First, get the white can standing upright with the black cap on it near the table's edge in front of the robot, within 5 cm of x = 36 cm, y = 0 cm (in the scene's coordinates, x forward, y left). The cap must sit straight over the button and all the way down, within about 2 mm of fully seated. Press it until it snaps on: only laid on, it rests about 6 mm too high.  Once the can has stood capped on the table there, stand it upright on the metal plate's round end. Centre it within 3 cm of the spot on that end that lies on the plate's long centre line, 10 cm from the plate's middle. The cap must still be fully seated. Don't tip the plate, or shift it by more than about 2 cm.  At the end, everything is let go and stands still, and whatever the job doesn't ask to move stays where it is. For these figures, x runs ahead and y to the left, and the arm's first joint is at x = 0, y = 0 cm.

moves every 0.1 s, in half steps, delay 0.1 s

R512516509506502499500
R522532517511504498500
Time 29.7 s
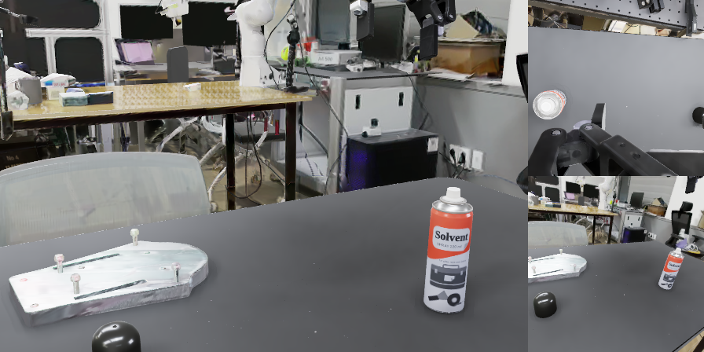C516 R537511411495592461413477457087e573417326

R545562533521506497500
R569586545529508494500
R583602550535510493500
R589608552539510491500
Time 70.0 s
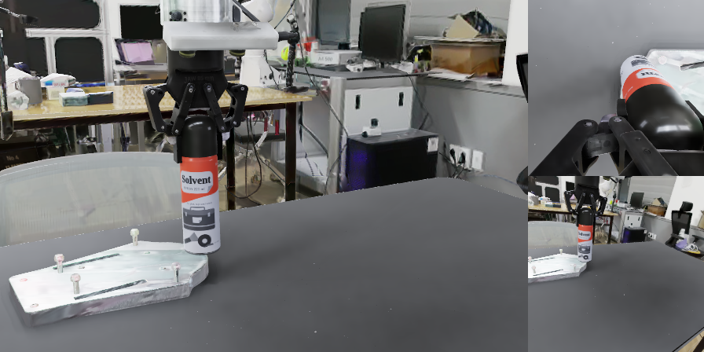C516 R475548445500600500408500462052e546432361

R385492585
R413500568
R444496550
R465486535
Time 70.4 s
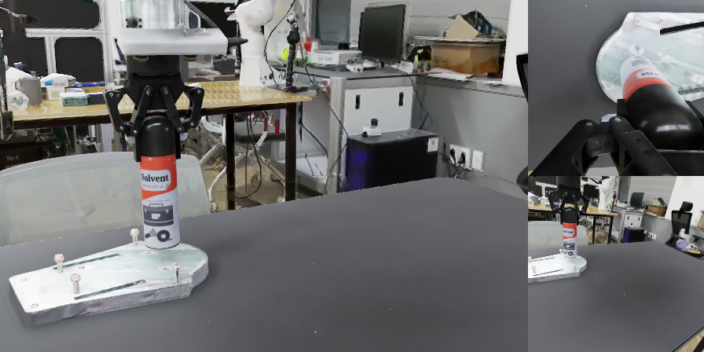C516 R462550454499600500408499462052e538442370

R478474525
R483466519
R486464515
R487464513
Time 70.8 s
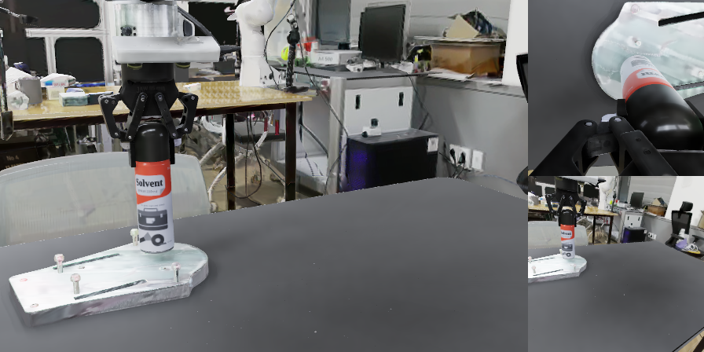C516 R459552457499600499408499462052e536446373

R489472509
R494484506
R499494503
hold
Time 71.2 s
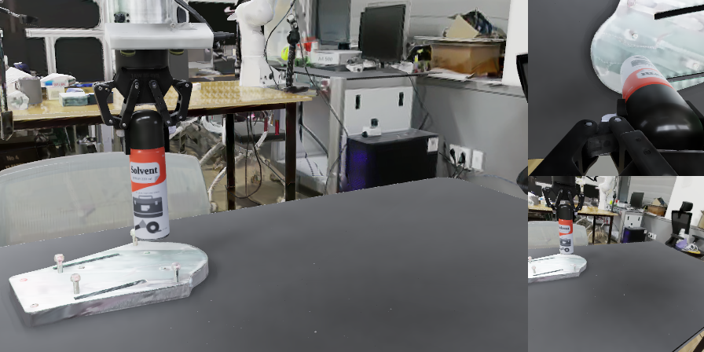C516 R457548458500600501408500462052e535446372

R503502501
hold
hold
hold
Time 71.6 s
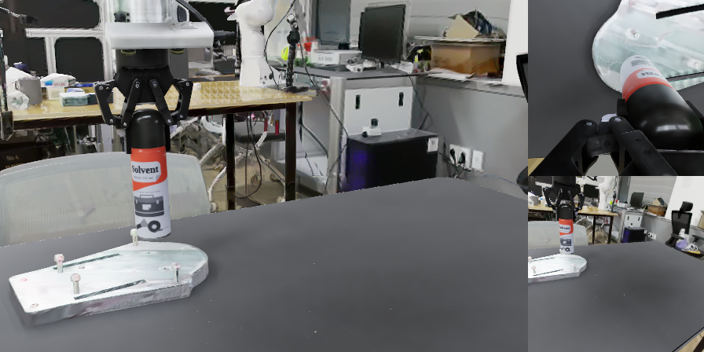C516 R457548458500600501407501462052e535446372

hold
R520504498
R539506495
R557514494
R568516490
R554524489
R537530487500496504490
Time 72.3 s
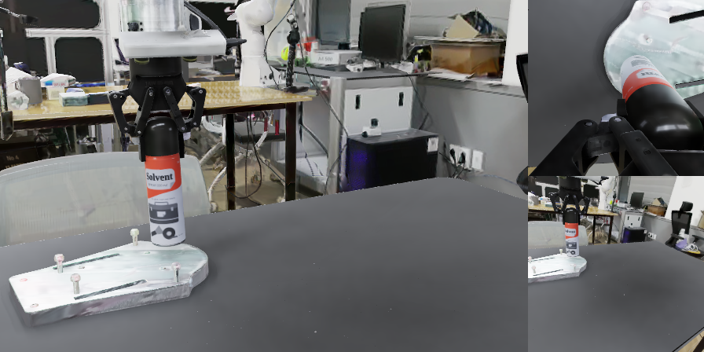C516 R463552459502600500407502464052e536446373

R521526485500494504490
R511522487502494503490
R507518491503494505490
R504516495503494505490
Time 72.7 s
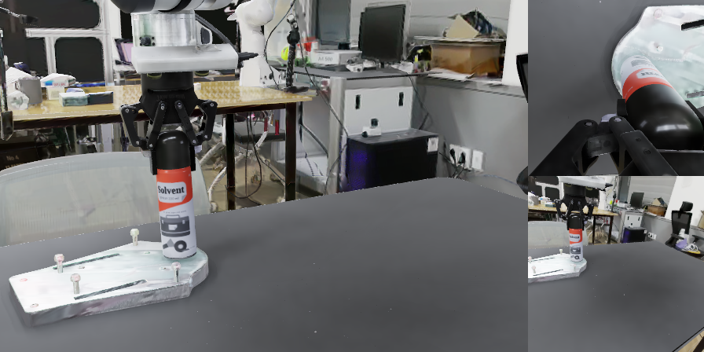C516 R467556458502600500407502464052e537445373

R505512497503494505490
R505510497502494503490
R505510497502494503490
R505510497502494503490
R505510497502494503490
R505510497502494503490
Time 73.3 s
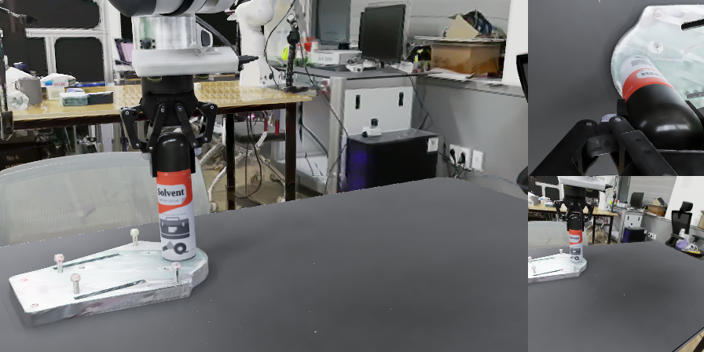C516 R466557458502600500407502464052e537445373

R506510494
R506510494
R506510494
R506510494
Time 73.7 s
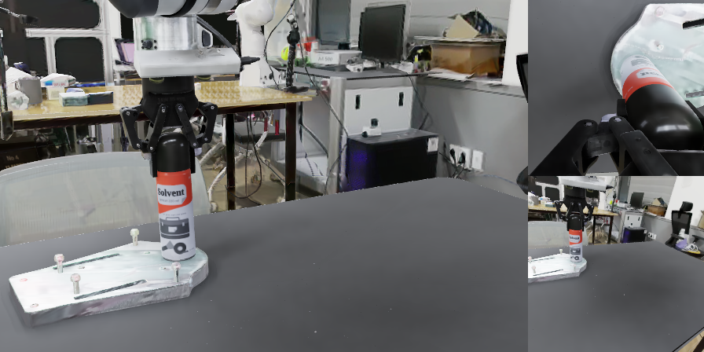C516 R466557458501600501407501462052e537445372

R506510494
R504510495
R504510495
R504508495
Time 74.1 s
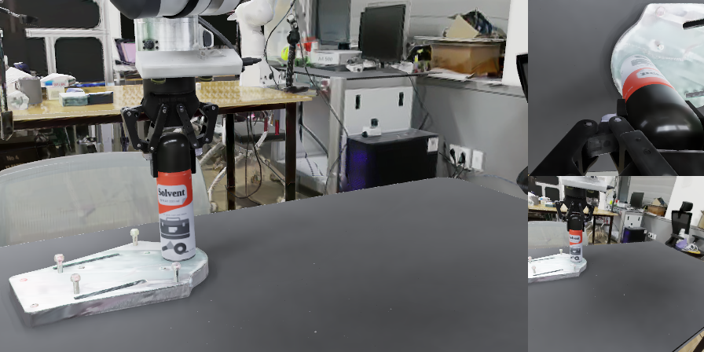C516 R467557458500600502408501462052e538444372

R504508495
R504508495497500499535
R504508495497500499535
R504508495497500499535
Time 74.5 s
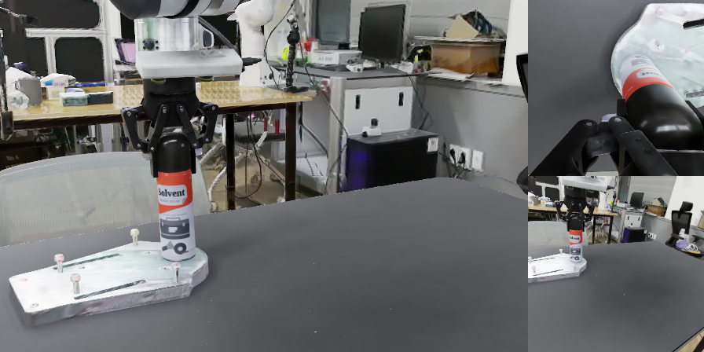C516 R467557458500600502408501462052e538444372

R500504500498500501528
R495496503499500503519
R493494504499502503510
R495494503
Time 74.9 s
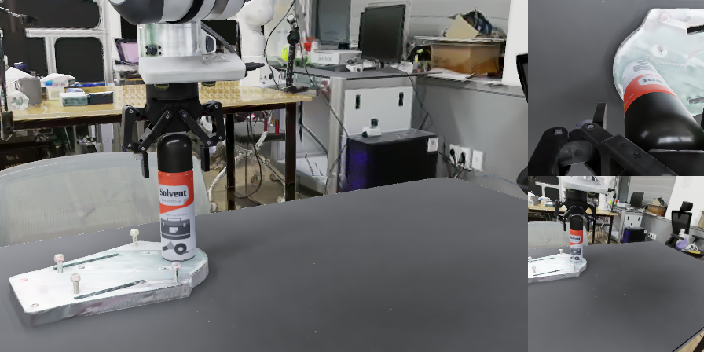C516 R468559457501600501408501461086e538444372

R494494501
R492494502
R491494501
R493496500
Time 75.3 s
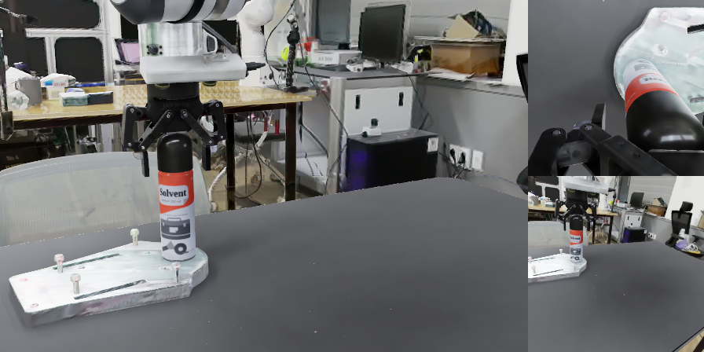C516 R468558457501600501408501462087e538444372

R495498499
hold
hold
R500482500
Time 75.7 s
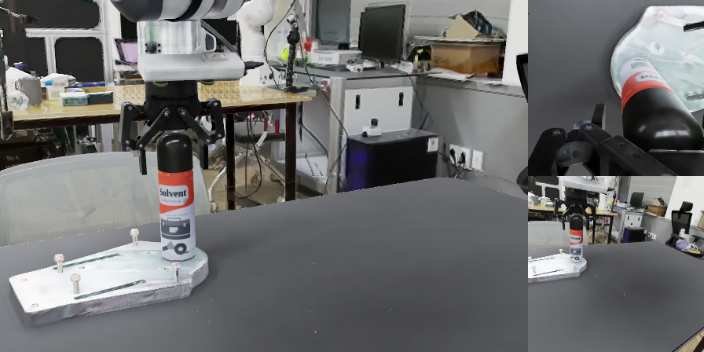C516 R467558457500600501407500462087e538444372

R500464500
R502428499
R506396494
R508376490
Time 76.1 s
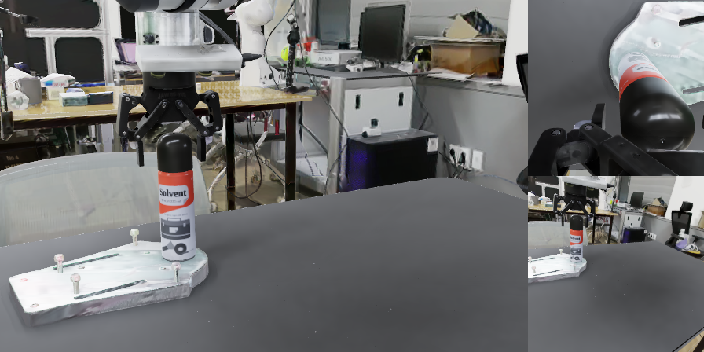C516 R466553459499600502407500463087e539443371

R510370489
R512394488
R512422488
R512458488
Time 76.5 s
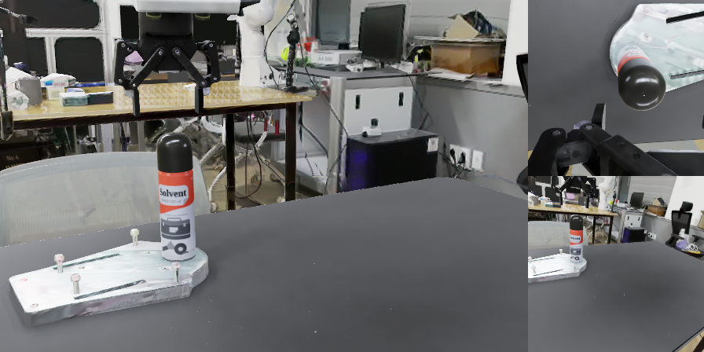C516 R466537459499600502407499463087e541439368

R510484489
R511496491
R509500492
R509498492
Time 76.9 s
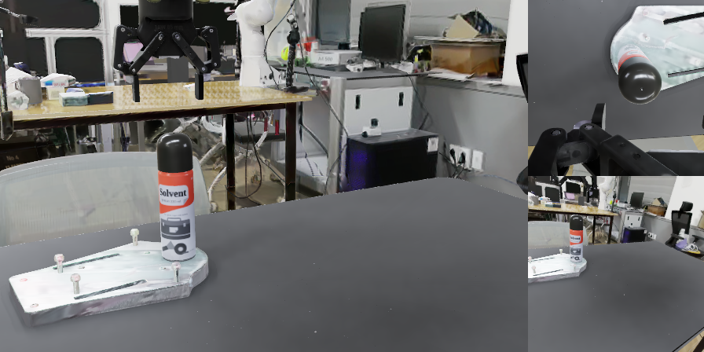C516 R466532458499600502407500463087e542438367

R508498493
R505496497
R503496498
R502496499
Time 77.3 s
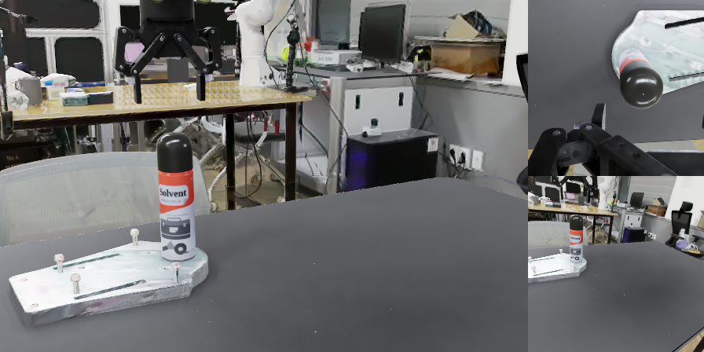C516 R467532458500600501407500462087e542437367

R502496499
hold
hold
hold
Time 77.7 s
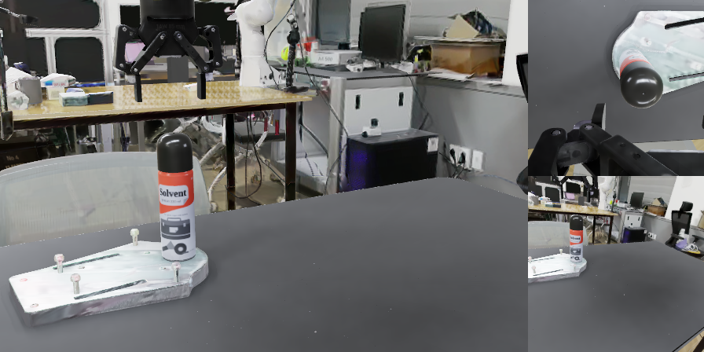C516 R467532457500600501407500462087e542437366

hold
hold
hold
hold
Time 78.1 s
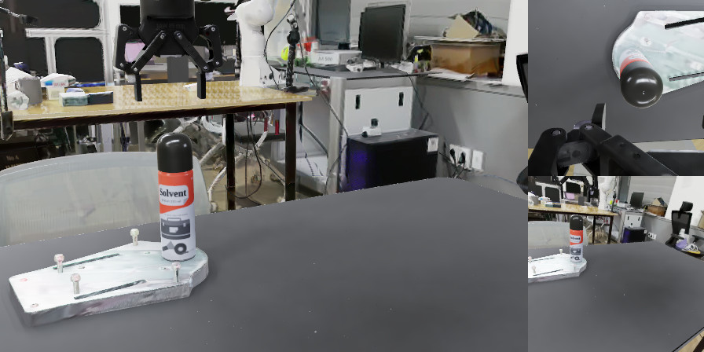C516 R467531457500600501407500462087e542437366

hold
hold
hold
hold
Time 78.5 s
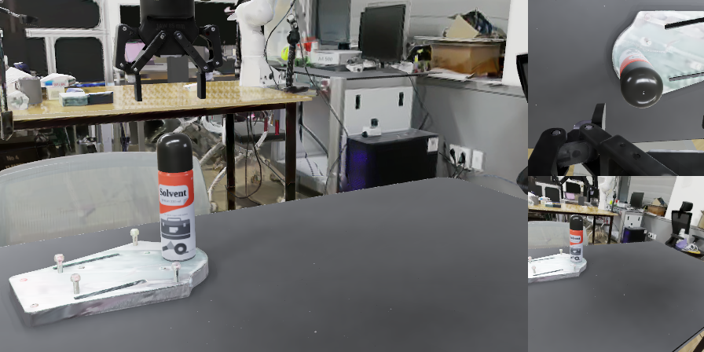C516 R467531457500600501407500462087e542437366

hold
hold
hold
hold
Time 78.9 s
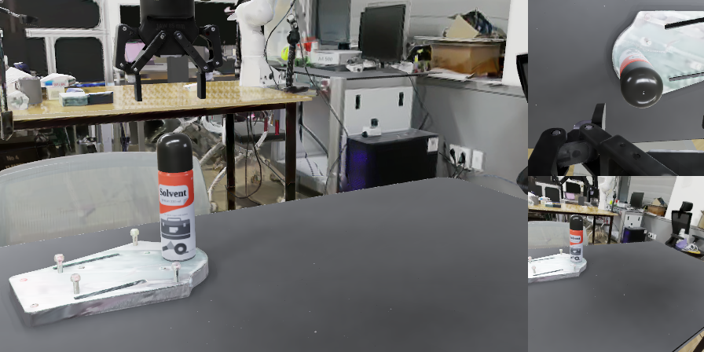C516 R467531457500600501407500462087e542437366

done
